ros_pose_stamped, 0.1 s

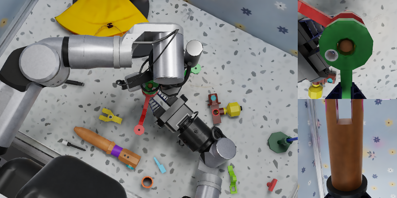R 402 18 172, 27 96 0, -96 27 0, 22. L 434 -23 256, 0 2 -100, 70 71 1, 12. Camera 191 -101 1317, 16 9 -98, 48 -87 0
right_pose: {position: {x: 0.4017, y: 0.0179, z: 0.1720}, orientation: {x: -0.427, y: 0.562, z: 0.430, w: 0.563}}
right_gripper: {position: 0.0218}
left_pose: {position: {x: 0.4344, y: -0.0232, z: 0.2557}, orientation: {x: -0.379, y: -0.925, z: -0.008, w: 0.005}}
left_gripper: {position: 0.0118}

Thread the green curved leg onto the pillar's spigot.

right_pose: {position: {x: 0.4017, y: 0.0179, z: 0.1720}, orientation: {x: -0.427, y: 0.562, z: 0.431, w: 0.563}}
right_gripper: {position: 0.0000}
left_pose: {position: {x: 0.4344, y: -0.0231, z: 0.2497}, orientation: {x: -0.379, y: -0.926, z: -0.008, w: 0.004}}
left_gripper: {position: 0.0000}
